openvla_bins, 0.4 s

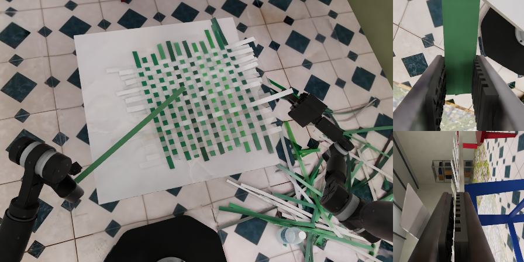R 323 -139 1131, -75 -65 12, -13 32 94, 2. L -354 153 864, -5 41 91, 72 65 -25, 16. Camera 969, 14 -33 -93

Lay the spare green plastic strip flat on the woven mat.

128 128 128 128 128 128 0 110 111 127 138 101 54 0
